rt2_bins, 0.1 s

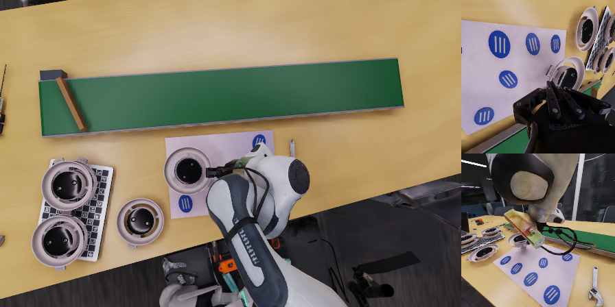R 448 152 93, 5 48 -88, 7 87 48, 5. Camera 459 171 893, 5 -10 -99, -8 -99 9

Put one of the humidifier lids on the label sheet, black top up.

0 130 125 122 128 127 128 254
